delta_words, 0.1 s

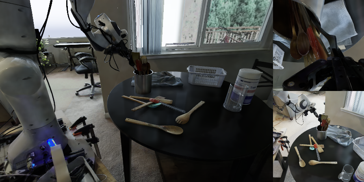R -57 250 1018, 45 81 38, -79 15 60, 3. Camera 491, -1 45 89, 100 2 0

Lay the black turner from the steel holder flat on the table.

R left 10 up 26 away 7 tipaway 0 close 2
